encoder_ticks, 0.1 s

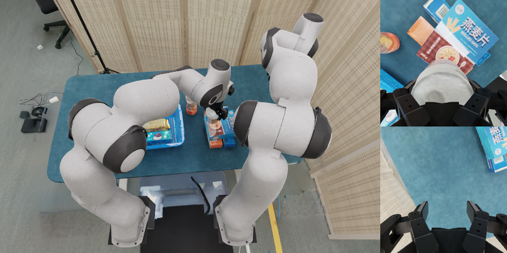R joints 41 9 -65 -110 9 114 123, 538 -460 309, 0 0 -100, 28 96 0, 60. L joints -28 10 -16 -117 1 126 -50, 412 -151 211, -3 -1 -100, -64 -77 3, 68. Camera -120 -35 1100, 47 -1 -89, -1 -100 0
2511,2151,1309,795,2152,3344,3453,60,1728,2165,1865,712,2064,3487,1481,68

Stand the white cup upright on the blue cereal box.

2510,2151,1310,795,2152,3344,3453,60,1695,2231,1864,737,2116,3535,1437,68
